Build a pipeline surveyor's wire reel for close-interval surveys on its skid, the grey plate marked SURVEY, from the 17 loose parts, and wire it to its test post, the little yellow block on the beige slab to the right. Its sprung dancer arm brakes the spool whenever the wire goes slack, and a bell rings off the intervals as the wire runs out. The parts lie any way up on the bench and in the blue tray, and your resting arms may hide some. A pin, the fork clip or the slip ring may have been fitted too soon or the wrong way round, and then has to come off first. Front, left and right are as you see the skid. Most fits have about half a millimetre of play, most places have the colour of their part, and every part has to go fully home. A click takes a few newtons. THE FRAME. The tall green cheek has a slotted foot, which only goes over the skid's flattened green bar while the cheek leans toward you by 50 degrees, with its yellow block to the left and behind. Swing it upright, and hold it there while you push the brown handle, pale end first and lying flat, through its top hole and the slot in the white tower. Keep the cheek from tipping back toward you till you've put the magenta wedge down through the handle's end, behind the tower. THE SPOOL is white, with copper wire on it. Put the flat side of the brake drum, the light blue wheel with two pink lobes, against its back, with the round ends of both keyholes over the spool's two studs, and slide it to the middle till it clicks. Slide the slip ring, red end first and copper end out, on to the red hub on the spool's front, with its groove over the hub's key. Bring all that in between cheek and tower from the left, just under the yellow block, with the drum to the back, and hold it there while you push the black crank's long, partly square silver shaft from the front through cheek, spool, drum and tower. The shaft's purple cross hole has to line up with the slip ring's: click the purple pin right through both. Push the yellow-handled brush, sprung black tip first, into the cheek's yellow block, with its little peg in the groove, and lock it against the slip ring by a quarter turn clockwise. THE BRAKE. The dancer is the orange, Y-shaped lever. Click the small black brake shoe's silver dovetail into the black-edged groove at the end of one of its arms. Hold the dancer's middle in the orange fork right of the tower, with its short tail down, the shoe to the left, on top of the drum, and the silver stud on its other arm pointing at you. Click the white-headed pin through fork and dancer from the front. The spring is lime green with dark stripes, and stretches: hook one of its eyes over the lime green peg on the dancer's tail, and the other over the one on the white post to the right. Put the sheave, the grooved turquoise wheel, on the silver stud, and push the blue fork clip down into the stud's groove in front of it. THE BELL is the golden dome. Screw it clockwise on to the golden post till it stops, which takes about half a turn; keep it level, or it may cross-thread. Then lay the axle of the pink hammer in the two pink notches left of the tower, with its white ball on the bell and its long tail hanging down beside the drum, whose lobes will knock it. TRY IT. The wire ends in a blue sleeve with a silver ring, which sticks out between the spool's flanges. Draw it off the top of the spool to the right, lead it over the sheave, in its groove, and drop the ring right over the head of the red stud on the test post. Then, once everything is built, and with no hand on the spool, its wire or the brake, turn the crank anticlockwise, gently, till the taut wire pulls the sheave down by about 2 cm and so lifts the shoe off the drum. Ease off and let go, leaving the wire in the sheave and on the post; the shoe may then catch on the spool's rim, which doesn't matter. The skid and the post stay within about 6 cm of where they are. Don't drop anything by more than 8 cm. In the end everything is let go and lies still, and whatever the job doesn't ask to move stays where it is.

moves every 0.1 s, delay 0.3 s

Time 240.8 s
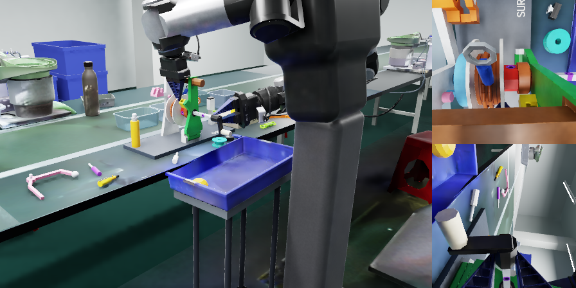C519 R502590570417521448485402484024e625552605 L472580591514598517575500434004e470512517

R498500501
R498500501
R498500501
R497500502
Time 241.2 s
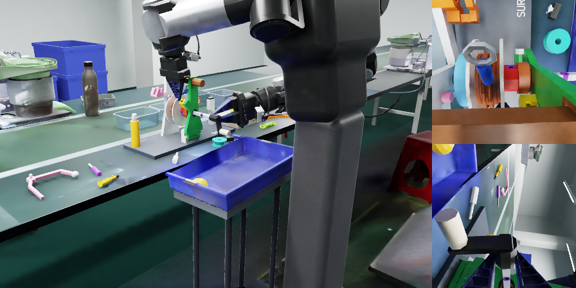C519 R501590571417521448485402484024e624552606 L472580591514598517575500434004e470512517

R497500502
R497500502
R498500502
R498500502
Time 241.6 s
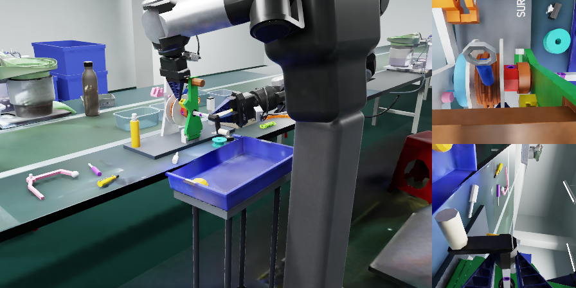C519 R500590572417521448485402484024e623552606 L472580591514598517575500434004e470512517

R498500501
hold
hold
hold
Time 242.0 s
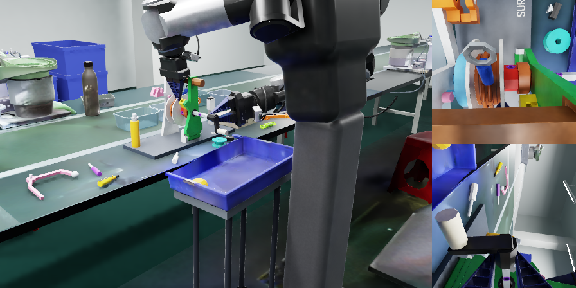C519 R499590572417521448485402484024e623552606 L472580591514598517575500434004e470512517

R498500501
R496500503
R496500504
R496500504
R497500503
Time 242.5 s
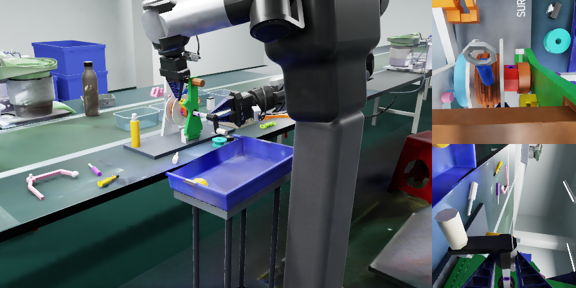C519 R498590573417521448485402484024e622552607 L471580590514598517575500434004e470512517

R497500503
R497500503
R497500502
R498500502
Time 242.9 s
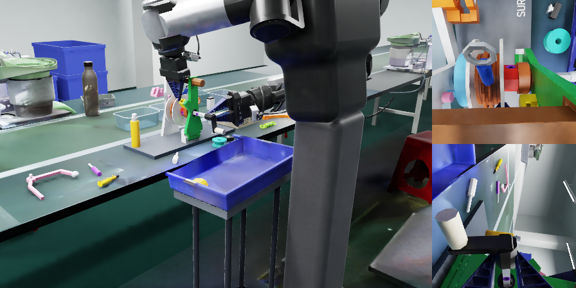C519 R497590574417521448485402484024e621553607 L472580590514598517575500434004e470512517

R498500502
R497500502
R497500502
R498500502
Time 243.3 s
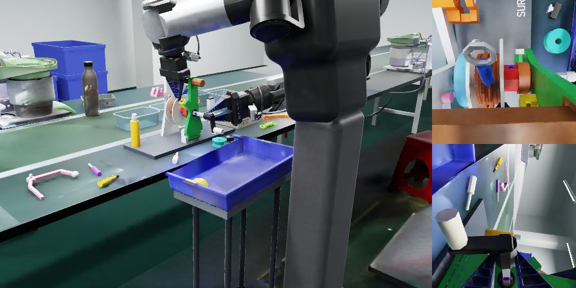C519 R496590575417521448485402484024e619553607 L472580590514598517575500434004e470512517

R498500502
R497500503
R497500503
R498500501
